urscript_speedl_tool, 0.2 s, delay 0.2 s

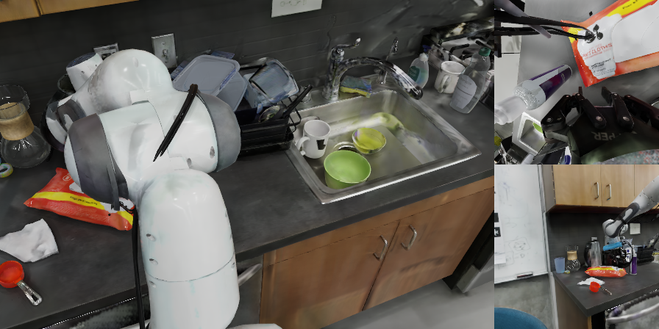R -251 812 785, 27 96 -7, -77 26 58, 47. Camera 881, 1 70 71, 100 -2 0

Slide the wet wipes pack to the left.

speedl(in_tool([0.013, 0.015, 0.056, 0.00, 0.00, 0.00]), a=5)
rq_move(116)
